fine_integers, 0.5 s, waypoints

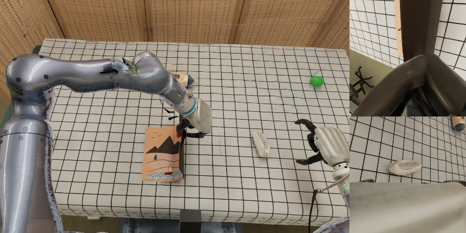R 344 -339 146, 31 62 -72, 90 4 43, 104, tips -21 72 137, -29 161 139, -36 80 97, -44 81 71, -62 81 66. L 350 12 161, -18 49 -85, 1 -86 -50, 8, tips -2 100 110, 18 111 141, 22 76 85, 36 79 70, 53 80 66. Camera -5 27 871, 51 2 -86, 4 -100 0
34376,-33942,14563,-17552,-21371,-10931,10400,-2103,7165,13713,-2905,16143,13875,-3597,7965,9699,-4383,8115,7133,-6197,8144,6610,34968,1207,16076,-26068,-823,2280,830,-165,9996,11042,1836,11091,14130,2204,7635,8471,3568,7948,7040,5340,7973,6576

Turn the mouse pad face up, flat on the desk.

34376,-33943,14563,-17553,-21371,-10931,10400,-2106,7166,13712,-2905,16143,13875,-3597,7965,9698,-4383,8115,7133,-6197,8144,6609,35039,-6881,8747,-27321,-568,2378,0,-160,9989,11065,1834,11060,14116,2204,7635,8471,3567,7949,7036,5340,7973,6576
